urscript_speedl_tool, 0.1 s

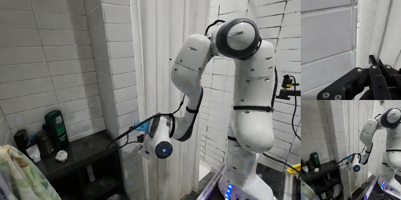R -49 488 752, -25 37 90, 96 0 27, 3. Camera 639, -2 34 94, 100 4 0

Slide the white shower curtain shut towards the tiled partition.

speedl(in_tool([0.002, 0.007, 0.005, 0.00, 0.00, 0.00]), a=5)
rq_move(248)
